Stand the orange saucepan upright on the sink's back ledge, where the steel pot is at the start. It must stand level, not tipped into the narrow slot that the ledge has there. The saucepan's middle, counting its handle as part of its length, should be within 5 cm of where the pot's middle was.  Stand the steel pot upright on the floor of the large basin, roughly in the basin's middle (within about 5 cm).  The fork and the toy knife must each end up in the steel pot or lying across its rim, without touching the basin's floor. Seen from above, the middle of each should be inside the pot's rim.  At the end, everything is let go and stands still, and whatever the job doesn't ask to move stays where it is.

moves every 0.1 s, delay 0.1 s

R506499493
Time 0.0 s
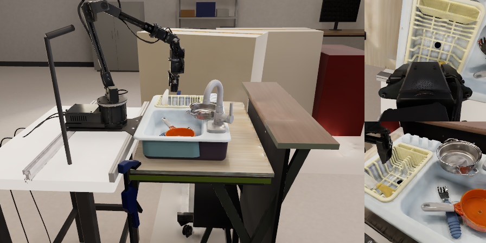C522 R491571504495600508485492599056

R516498485499502498500
R523498477498503498489
R527497473497502498489
R524497476498502498493
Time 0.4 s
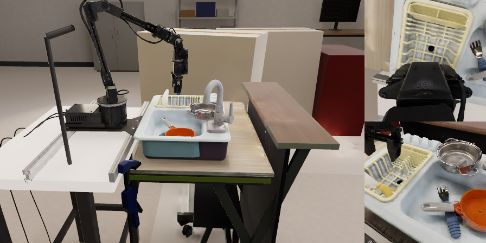C522 R495571498496600508485492599049

R523498476498503498490
R526497474498502498491
R525497474497502498495
R523498475497503498490
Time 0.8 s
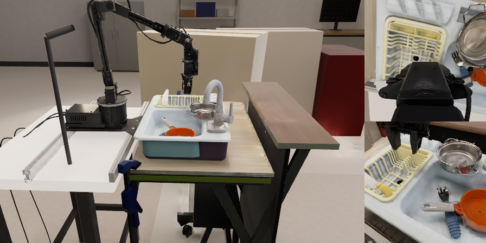C522 R504570489498600505487494599037

R521499478498502499490
R519500480498502499494
R516500484498502498500
R513499487498501498500
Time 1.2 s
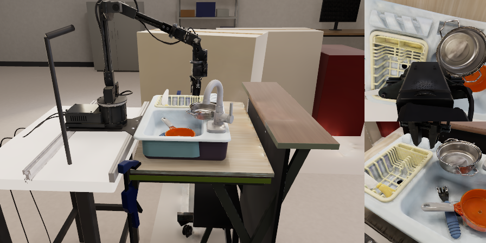C522 R511570481499600503488497599028

R510501489
R509504491
R508504492
R508504492
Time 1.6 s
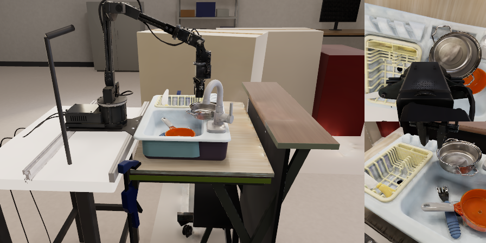C522 R513571479498600503488497599028

R508504492
R509504492
R508503493
R506501495
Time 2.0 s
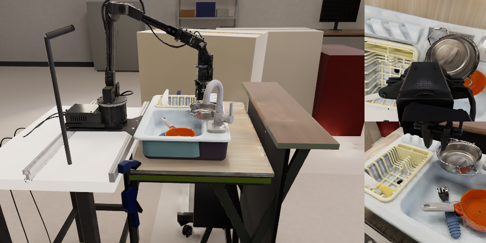C522 R514572477497600503488497599028

R505499496
R505499496
R505499497
R505499497
R504500497
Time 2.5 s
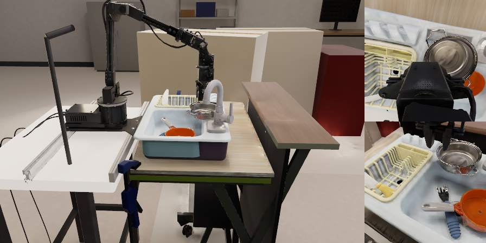C522 R515572476498600502489497599028

R502500498
hold
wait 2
R500507502499502500500
R501513503499504500500
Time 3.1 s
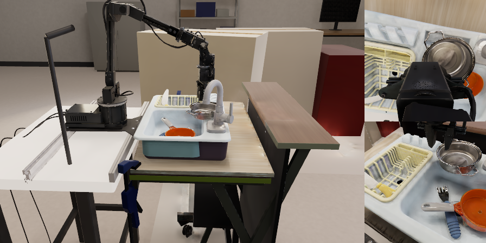C522 R516572475500600502489498599028

R500516505500504502500
R499516504500503502500
R498514503
R497511503
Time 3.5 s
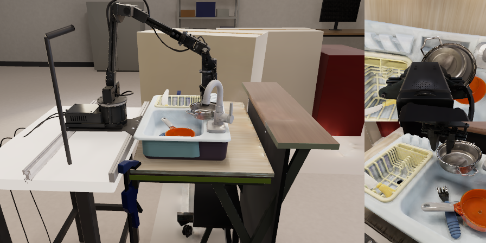C522 R518577475501600501494499600028

R497507503500500501472
R496504502500500502472
R497502502500500501486
R496503502501500502490
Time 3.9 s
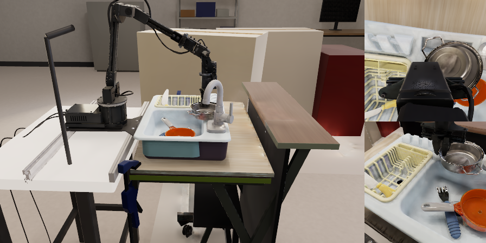C522 R518578475502600500495500600010

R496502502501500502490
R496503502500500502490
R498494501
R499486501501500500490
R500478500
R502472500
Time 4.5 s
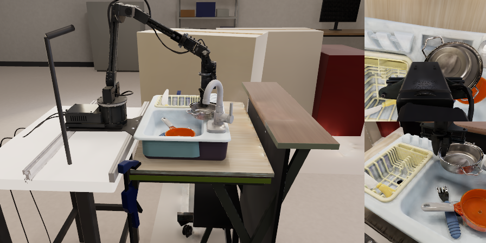C522 R517578475498600501494499600010

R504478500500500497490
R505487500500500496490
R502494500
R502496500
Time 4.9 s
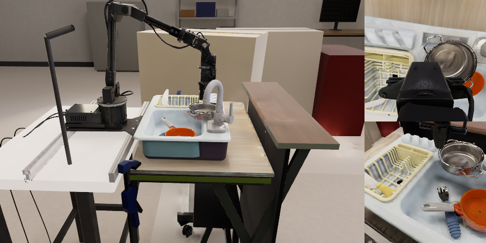C522 R517573475498600501494499600000

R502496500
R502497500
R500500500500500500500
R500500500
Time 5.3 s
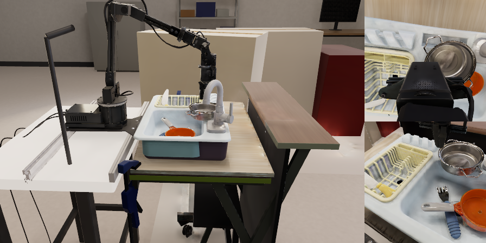C522 R517572475499600501494499600000

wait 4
R496498499500493500514
R493496497500486500512
R494497498500490500508
R494498498500490500513
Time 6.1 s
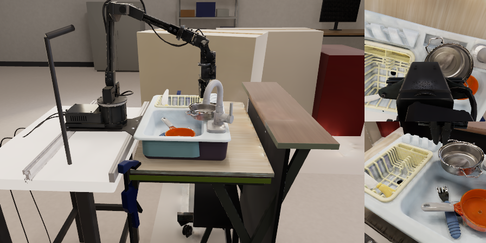C522 R517570475501600501483500599011

R492500498500485500512
R492503498500489500509
R494506497500496501500
R495508497
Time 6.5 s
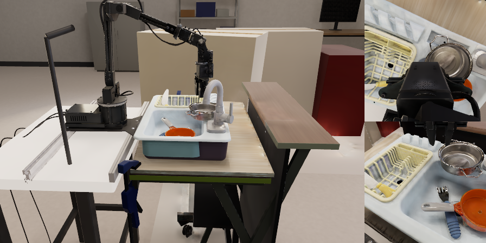C522 R515570475501600501468500595024

R496507498500499500500
R497506499
R498504499
R498502499
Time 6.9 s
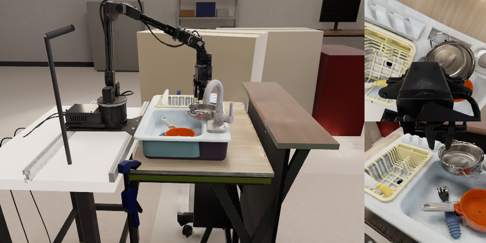C522 R514571475500600501467499594025

R499501499
R499502499
R498502499
hold
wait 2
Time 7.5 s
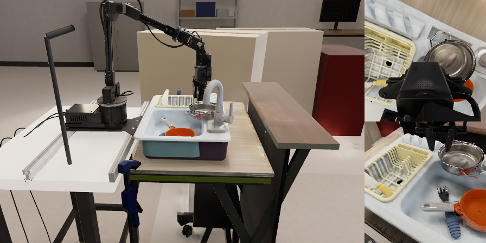C522 R513572475500600501467499594025

hold
R500507500
R500513500501500501500
R498517499
R499517499500500502500
R499515500
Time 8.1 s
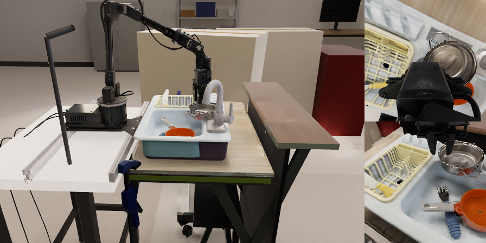C522 R513575474501600500466500594025

R499512501
R499507500500500501475
R499505500500500502475
R499503501500500501488
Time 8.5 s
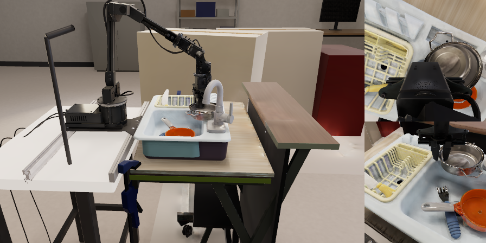C522 R513578474501600500466500594011

R499503500500500501490
R500503500500500501490
R499503500500500501490
R500494501
R500487501
R502478501
R501473500500500499490
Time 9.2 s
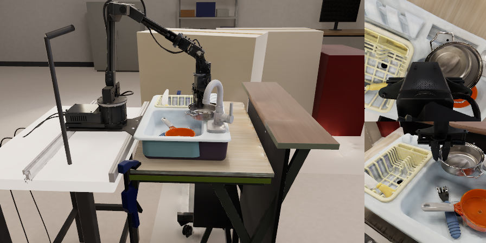C522 R512578474497600500466499594010

R505479501500500496490
R505487501500500496490
R502494500
R502494501
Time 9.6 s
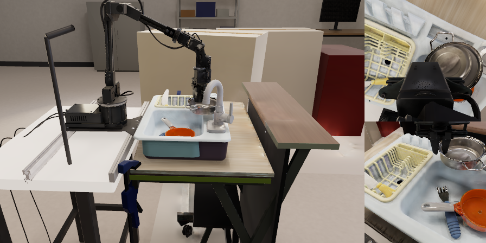C522 R512573474498600501466499594010

R502494501
R502494501
R502496500
R502497500
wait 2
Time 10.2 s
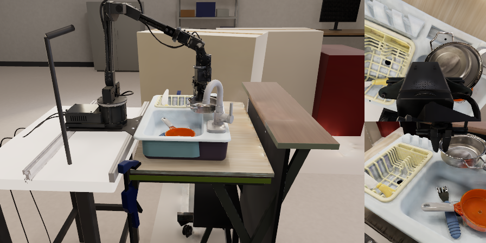C522 R513572474499600500466499594010

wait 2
R498500512500501500490
R495500525
R494501534499501500490
R493502538
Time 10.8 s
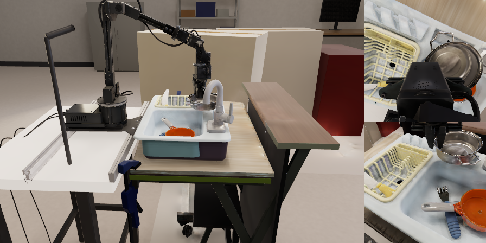C522 R513571479501600500468500595010

R492504538499501501490
R494503523
R495503523
R494503531499501501490
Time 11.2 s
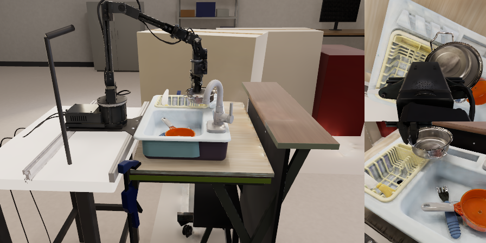C522 R511571493501600501469499595010

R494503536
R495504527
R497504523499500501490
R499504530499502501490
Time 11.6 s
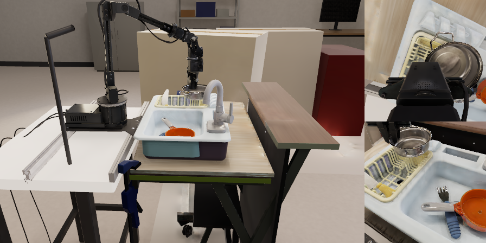C522 R509571504501600501470500596010

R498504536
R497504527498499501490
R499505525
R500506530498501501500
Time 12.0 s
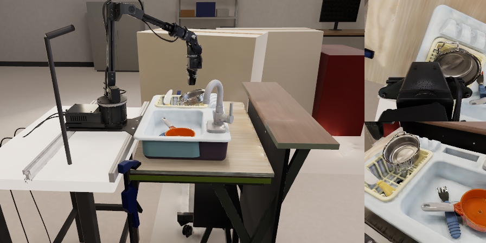C522 R509571516501600500472500596000

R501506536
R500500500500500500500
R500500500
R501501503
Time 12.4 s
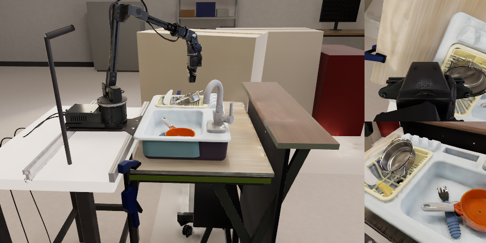C522 R510570524502600500473501596000

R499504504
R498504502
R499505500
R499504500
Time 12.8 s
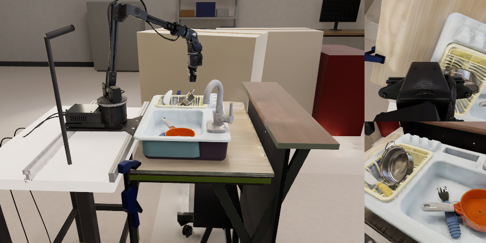C522 R509570524502600500473500596000

R496499490499507501514
R493493481500513501507
R490493473500516501505
R490493469500518501500
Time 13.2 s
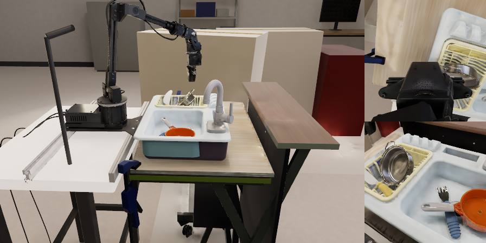C522 R508568521502600500483500599007

R489499467499519502505
R488502468500520501505
R487506466500520501508
R487507465500520501506
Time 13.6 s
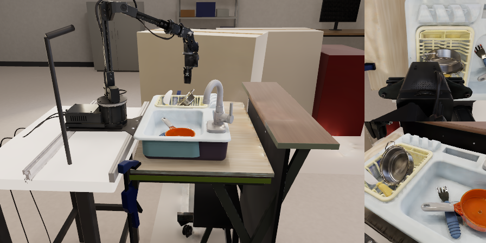C522 R504568508500600498510502599011

R488507466500520500507
R488507466500520500505
R487507465500520500507
R487508465500520501505
